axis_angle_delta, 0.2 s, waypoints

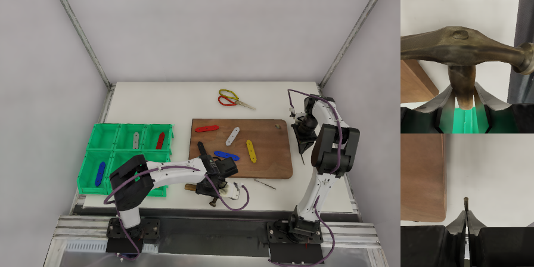R 327 -376 57, -9 3 -100, 11 -99 -4, 4. L 150 41 44, 3 -5 -100, -98 19 -4, 25. Camera -153 13 975, 52 4 -85, 3 -100 -3

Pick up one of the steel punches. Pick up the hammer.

right position: -0.2 -0.2 -0.8; rotation: -0.45 0.79 -0.41 3.8; gripper: 0.0
left position: -0.5 1.3 -0.1; rotation: 0.83 0.55 -0.10 3.5; gripper: 0.0
